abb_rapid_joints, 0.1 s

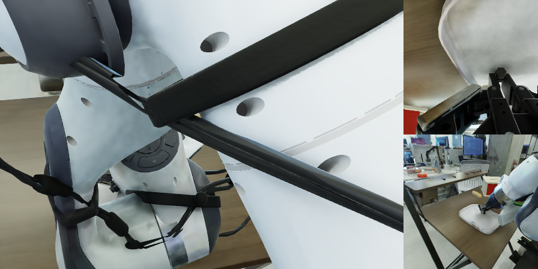R joints 41 48 -22 -136 14 214 25, 576 97 20, 61 -10 -79, 16 99 -1, 13. Camera -97 213 690, 74 -22 -63, -17 -98 15
MoveAbsJ [40.8,47.8,-22.3,-136.2,14.1,213.6,24.7], vmax, fine, tool0;
g_MoveTo 12.9;

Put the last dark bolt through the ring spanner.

MoveAbsJ [42.0,44.5,-23.5,-138.1,14.3,211.8,24.1], vmax, fine, tool0;
g_MoveTo 0.0;
